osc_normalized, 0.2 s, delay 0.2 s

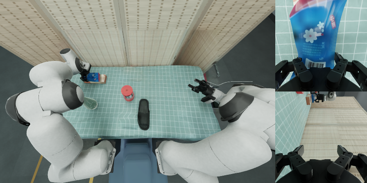R 509 -455 197, 57 82 0, 0 0 100, 85. L 629 472 76, -3 1 -100, -100 6 3, 71. Camera 150 -21 876, 38 1 -92, 1 -100 -1

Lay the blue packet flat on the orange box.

[0.000, 0.000, 0.000, 0.000, 0.000, 0.000, -1.00, 0.002, -0.001, 0.001, -0.007, -0.001, -0.005, 0.27]
